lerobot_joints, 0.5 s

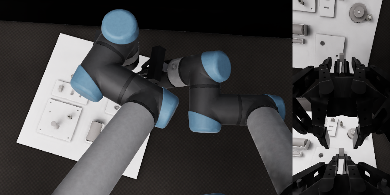R joints -180 -62 109 -146 -46 -78, 589 61 103, 10 70 -71, 99 -14 0, 11. L joints -208 -69 97 -118 -90 -110, 592 87 142, 0 0 -100, 99 -14 0, 44. Camera 239 20 1111, 28 1 -96, 4 -100 0
{"right_j1.pos": -179.5, "right_j2.pos": -61.7, "right_j3.pos": 109.1, "right_j4.pos": -145.7, "right_j5.pos": -45.6, "right_j6.pos": -78.2, "right_grip.pos": 13, "left_j1.pos": -208.0, "left_j2.pos": -69.0, "left_j3.pos": 96.9, "left_j4.pos": -117.9, "left_j5.pos": -89.8, "left_j6.pos": -110.1, "left_grip.pos": 52}

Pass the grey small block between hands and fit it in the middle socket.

{"right_j1.pos": -179.5, "right_j2.pos": -61.7, "right_j3.pos": 109.1, "right_j4.pos": -145.7, "right_j5.pos": -45.6, "right_j6.pos": -78.2, "right_grip.pos": 0, "left_j1.pos": -207.0, "left_j2.pos": -68.3, "left_j3.pos": 98.1, "left_j4.pos": -120.1, "left_j5.pos": -90.2, "left_j6.pos": -109.2, "left_grip.pos": 32}
